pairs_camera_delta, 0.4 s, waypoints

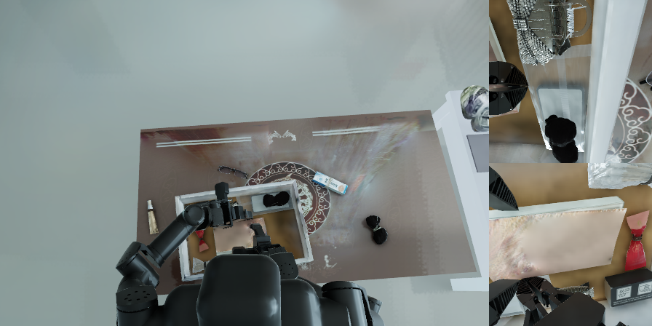R 32 302 1389, -26 -6 96, -3 -100 -7, 86. L 23 224 1442, 55 18 81, 82 -31 -49, 0. Camera 1470, -1 -34 -94

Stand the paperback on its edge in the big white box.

R: position x=+1 y=-13 z=-7 rotation rx=+1.8 ry=-0.1 rz=+0.5 grip=-2 | L: position x=+4 y=+18 z=+0 rotation rx=-1.3 ry=+0.4 rz=+1.5
